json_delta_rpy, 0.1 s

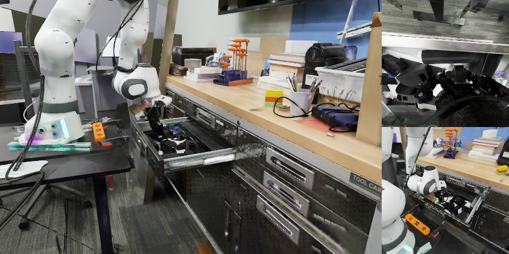R 379 117 -206, 11 5 -99, -12 99 4, 57. Camera 135 -1100 257, 30 90 -31, 95 -32 0

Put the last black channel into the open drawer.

{"arm": {"position": {"x": -0.2, "y": -0.2, "z": -0.5}, "rotation": {"roll": -0.1, "pitch": 0.3, "yaw": -0.1}, "grip": 0.86}}
